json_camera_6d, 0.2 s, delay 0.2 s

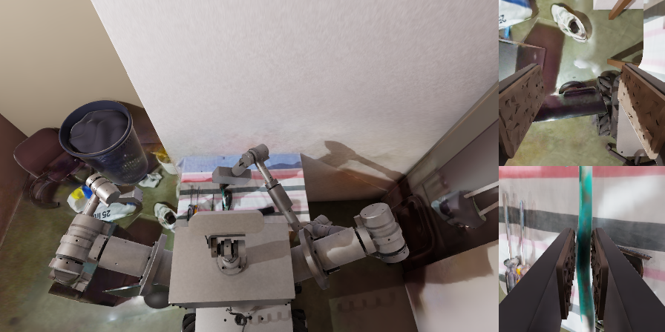R -122 89 1299, -39 39 83, 92 9 39, 10. L -493 150 1187, 1 34 94, 100 -2 0, 50. Camera 1241, -1 -50 -87
{"right": {"position": [-0.122, 0.089, 1.299], "rotation": [-0.076, -0.917, 0.391, 0.917, 0.090, 0.389], "gripper": 0.010}, "left": {"position": [-0.493, 0.150, 1.187], "rotation": [-0.019, -0.940, 0.342, 1.000, -0.022, -0.005], "gripper": 0.050}}

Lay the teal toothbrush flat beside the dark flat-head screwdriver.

{"right": {"position": [-0.197, 0.107, 1.291], "rotation": [0.006, -0.916, 0.402, 0.917, 0.166, 0.364], "gripper": 0.000}, "left": {"position": [-0.493, 0.150, 1.187], "rotation": [-0.020, -0.940, 0.341, 1.000, -0.023, -0.004], "gripper": 0.049}}
